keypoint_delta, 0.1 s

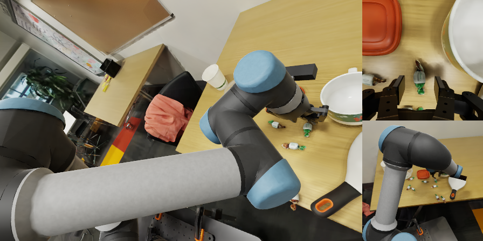R -9 519 297, 9 99 14, 84 0 -55, 39. Camera 585, -54 60 60, 74 67 0

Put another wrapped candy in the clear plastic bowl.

R499517497499500496495500507
